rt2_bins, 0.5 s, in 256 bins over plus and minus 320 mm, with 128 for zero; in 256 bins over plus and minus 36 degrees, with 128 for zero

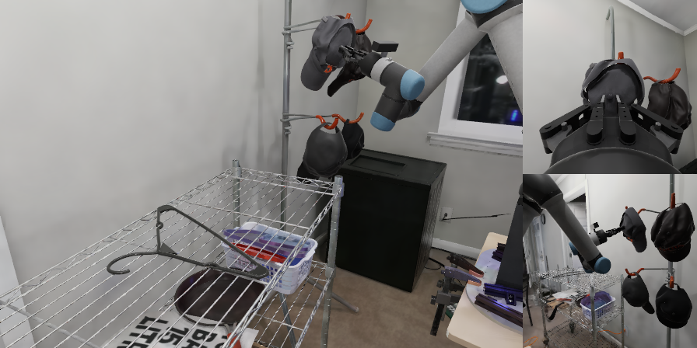R 634 47 393, 90 -26 33, -28 -96 0, 19. Camera 38 1210 406, 60 -72 -34, -77 -64 0

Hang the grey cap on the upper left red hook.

0 129 128 127 128 128 128 254
